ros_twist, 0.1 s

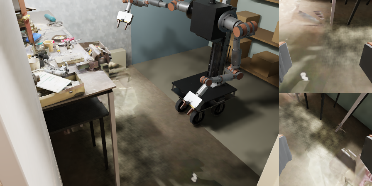R 694 -532 -6, 56 34 -76, 63 -76 13, 72. L 657 460 -386, 73 1 -68, 1 -100 0, 72. Base. Head 0 2. Camera 1722 1588 788, -42 -72 -56, -87 50 0

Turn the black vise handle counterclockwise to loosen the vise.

right_twist: {linear: {x: -0.146, y: 0.118, z: 0.268}, angular: {x: -0.26, y: 0.32, z: 0.48}}
right_gripper: {position: 0.072}
left_twist: {linear: {x: 0.000, y: 0.000, z: 0.000}, angular: {x: 0.00, y: 0.00, z: 0.00}}
left_gripper: {position: 0.072}
cmd_vel: {linear: {x: 0.000, y: 0.000}, angular: {z: 0.00}}
head: {pan: 0.00, tilt: 0.00}
